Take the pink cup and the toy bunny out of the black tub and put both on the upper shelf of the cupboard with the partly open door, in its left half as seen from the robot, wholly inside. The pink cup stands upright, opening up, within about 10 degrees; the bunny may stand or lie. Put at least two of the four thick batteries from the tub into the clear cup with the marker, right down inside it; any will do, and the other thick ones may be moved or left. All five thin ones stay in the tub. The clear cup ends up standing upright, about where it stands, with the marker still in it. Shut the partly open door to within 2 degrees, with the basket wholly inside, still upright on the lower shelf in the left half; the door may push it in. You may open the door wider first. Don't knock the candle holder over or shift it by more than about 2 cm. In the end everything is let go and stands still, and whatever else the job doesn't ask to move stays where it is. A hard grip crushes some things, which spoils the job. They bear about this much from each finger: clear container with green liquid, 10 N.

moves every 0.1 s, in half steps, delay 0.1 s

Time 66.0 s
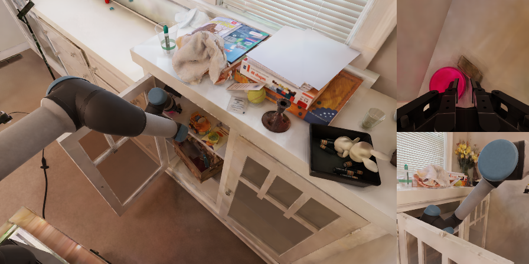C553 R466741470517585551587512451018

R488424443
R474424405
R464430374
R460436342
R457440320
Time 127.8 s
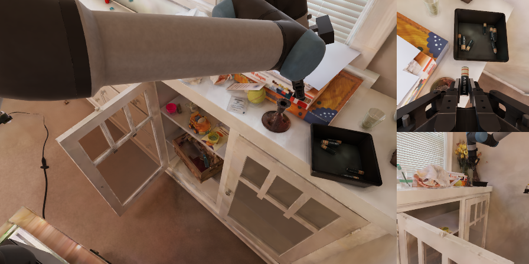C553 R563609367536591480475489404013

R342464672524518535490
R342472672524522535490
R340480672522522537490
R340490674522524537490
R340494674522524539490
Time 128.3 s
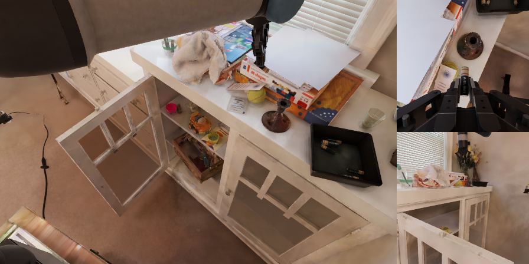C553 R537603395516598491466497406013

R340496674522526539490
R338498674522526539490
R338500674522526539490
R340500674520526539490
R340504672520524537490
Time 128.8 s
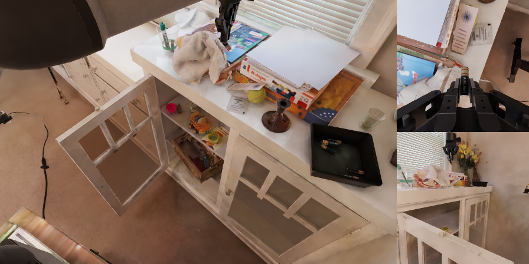C553 R513601421496600502454500411013

R342508672518522533490
R346516668518520529490
R348520666516520527490
R355526659513518523490
R361530653511516521490
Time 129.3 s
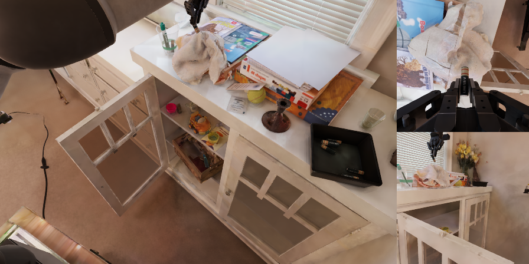C553 R493602444483598512445501417013

R378530634509514517490
R393528617507510516490
R417524589507508512490
R438522566504506508490
R459518543502504506490
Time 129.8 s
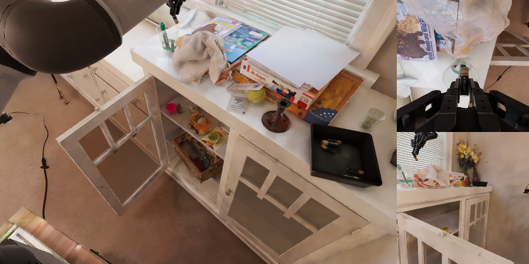C553 R475605463476595519439500420013

R476514526
R487512515
R494510508
R496510504
R498510502
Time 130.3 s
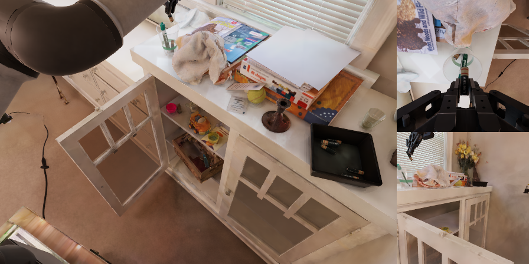C553 R472605467475595520438500421013

R498508500
R498506500
hold
hold
hold
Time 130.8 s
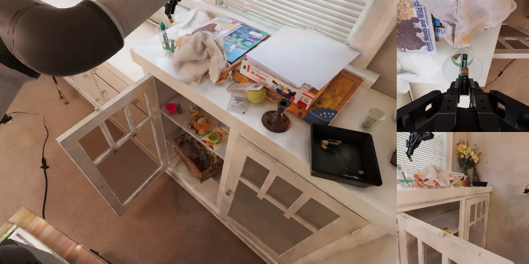C553 R471607468474595520438500421013

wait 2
R502516502
R502532504
R500550506
R500566508
R497574510
R495578510
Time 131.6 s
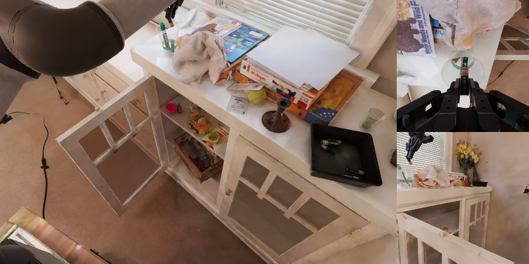C553 R471612468474595520438499421013

R493576510
R491572509
R492566508
R492562506
R494554504
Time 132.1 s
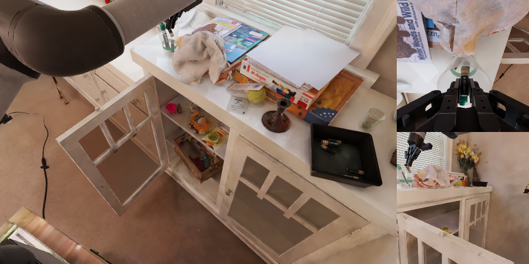C553 R470623470474595520438500421013

R496546502
R498534502
R500522502
R500514502500500500514
R500508500500500500505
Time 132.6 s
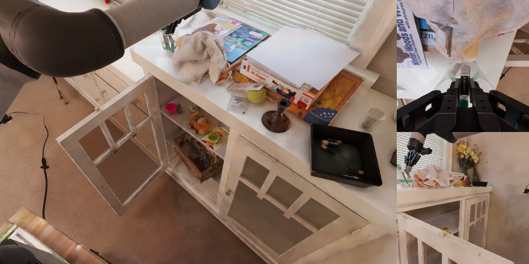C553 R470629470474595520438500421013

R500504500500500500505
R500504500500500500505
hold
hold
hold
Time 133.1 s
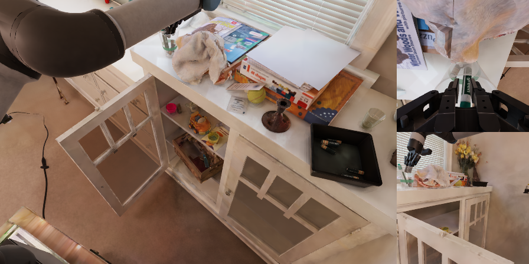C553 R470629470474595520438499421018

hold
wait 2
R500480500
R500460500
R502426496
R504398494
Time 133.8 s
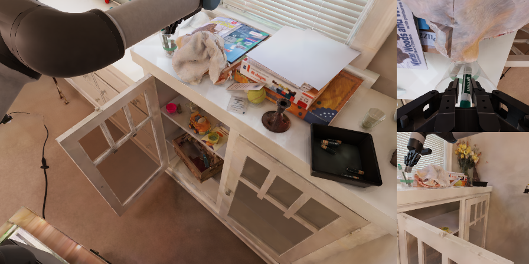C553 R469628470474595520438499421018

R492374470500494496500
R483358447502490492500
R435402426501474484500
R390454412501462476500
R350504407498450470500
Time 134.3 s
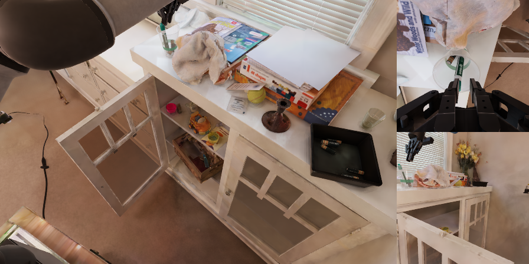C553 R465613464476596518443501418018

R324538405498442466500
R310556401498438464500
R304566402498436464500
R302568402498436464500
R300570402498436462500
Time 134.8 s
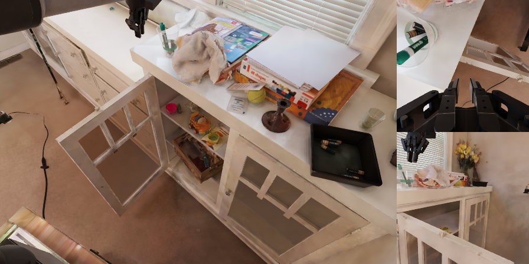C553 R441620451487599511468506405018

R300572402498436462500
R300572404498436462500
R302572404498436462500
R302572404498436464500
R304574406498436464500
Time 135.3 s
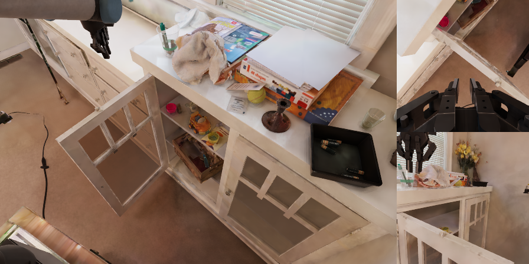C553 R410633437503600507503507400018

R304576406498436464500
R324594408500440466500
R342610409500446470500
R383632417501458476500
R417650425499468482500
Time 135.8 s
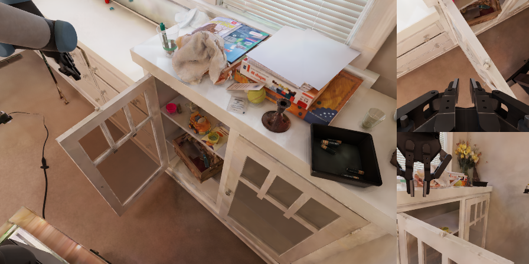C553 R382647423518598509535503406018

R456664435499480488500
R482672441500488492500
R499660450500494496500
R507646457
R508614467
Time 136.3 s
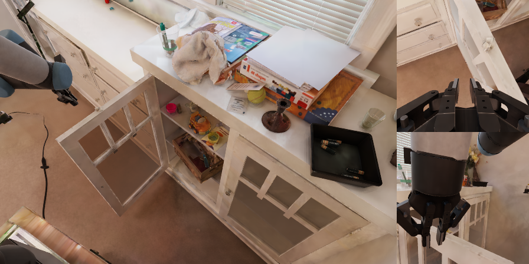C553 R375673413523597511545500411018

R509586477
R509556485
R508532492
R508516498
R508506500
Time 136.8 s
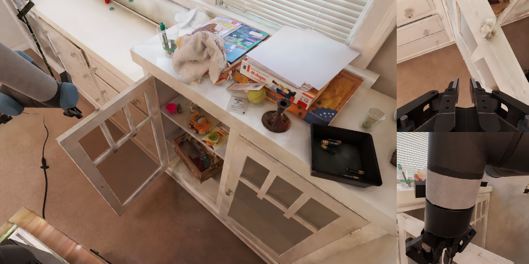C553 R375684410523597512545500411018

R508502502
R508500502
R508500502
R508498502
R508498502
R506498502
R504498500
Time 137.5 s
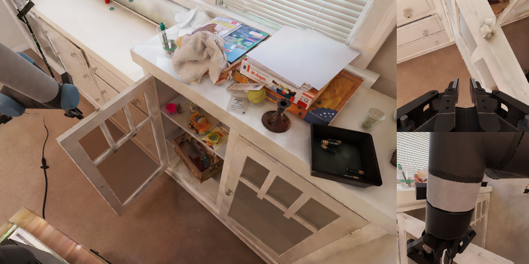C553 R376684410523597511545500411018

hold
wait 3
R508498494
R519498485
R531498476
R538498470502498500500
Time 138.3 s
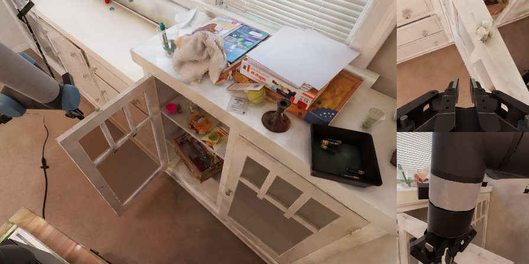C553 R378684409524597511545499411018

R560498458504496496500
R577498447506494492500
R598498436507492488500
R616496427509490483500
R632496424511488481500
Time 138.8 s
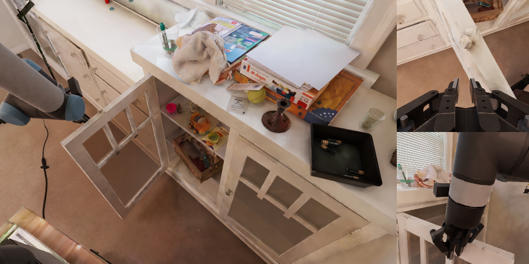C553 R387685402526596514547500412018

R642496423513488479500
R652496429513486479500
R658498432513486479500
R665500442513486479500
R669500448513486479500
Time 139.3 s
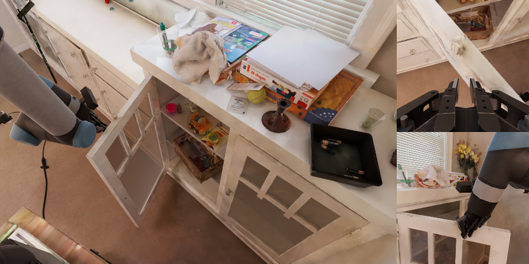C553 R411684391535591523554500416018

R674500461513486479500
R677500471515486479500
R677502481515486479500
R678502489515484479500
R672502500515486479500
